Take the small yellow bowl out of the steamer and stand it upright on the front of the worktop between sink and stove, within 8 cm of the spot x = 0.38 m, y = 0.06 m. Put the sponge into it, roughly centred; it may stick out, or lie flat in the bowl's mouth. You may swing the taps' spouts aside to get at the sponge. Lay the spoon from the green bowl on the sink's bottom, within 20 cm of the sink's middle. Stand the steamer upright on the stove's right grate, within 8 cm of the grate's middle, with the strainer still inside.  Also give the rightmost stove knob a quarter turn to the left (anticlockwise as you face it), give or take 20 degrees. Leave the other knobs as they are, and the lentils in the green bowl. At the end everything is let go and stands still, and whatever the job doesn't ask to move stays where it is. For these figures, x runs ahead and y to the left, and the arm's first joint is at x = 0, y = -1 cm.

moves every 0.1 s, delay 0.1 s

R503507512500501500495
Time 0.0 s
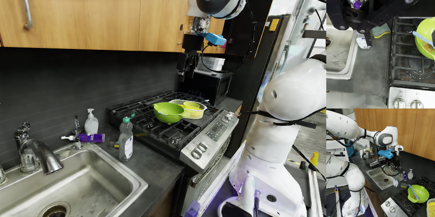C523 R523539404498600503449502414088e616454326

R506514524501501499495
R509520536502502499491
R512524544502502498495
R512525547502501498491
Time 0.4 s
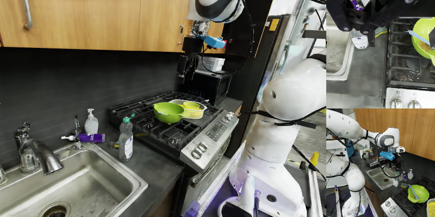C523 R524541408498600503447502415082e615453327

R512525548502501497495
R511524548503501497490
R511522548503502497494
R510521549503502497490
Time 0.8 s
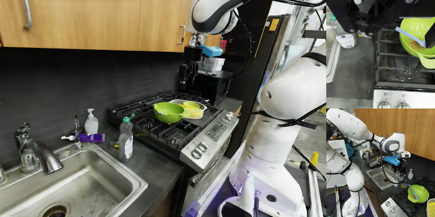C523 R528550421500600505444504417070e607449334

R510520550503502496495
R510520551504502496491
R509521551504502496495
R509521551503502496490
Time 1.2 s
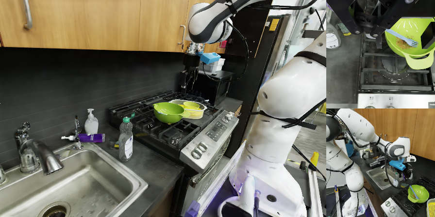C523 R531556431503600507442507419062e600446340

R510521551503502496494
R510521552503502496490
R510522552504502496495
R510522552504503496491
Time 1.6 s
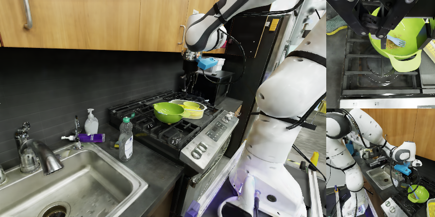C523 R535563445506599510439512422048e591445350

R510523552504503496495
R510523552504503496490
R510523552504504496494
R510523552504504496490
